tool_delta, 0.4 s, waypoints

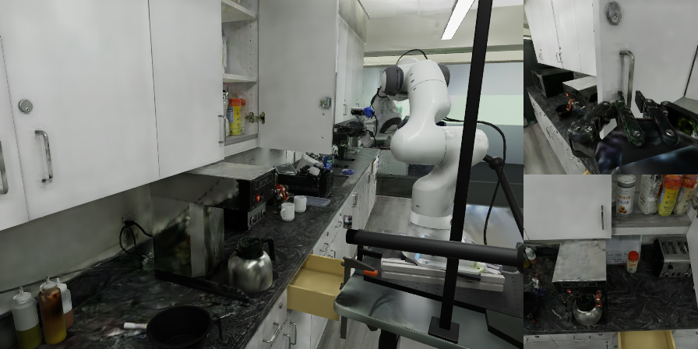R 305 138 1573, -95 -1 -32, -32 1 95, 26. Camera 699, 0 22 98, 100 0 0

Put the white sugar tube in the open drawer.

R504499475500499499499
